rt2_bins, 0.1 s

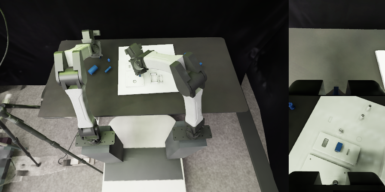R 367 4 47, 52 15 -84, 36 -93 5, 9. L 529 260 43, 70 -1 -71, -2 -100 0, 7. Camera -192 2 830, 46 -2 -89, -6 -100 -1

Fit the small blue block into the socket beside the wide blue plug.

0 129 129 127 128 128 128 255 128 128 128 128 128 128 255
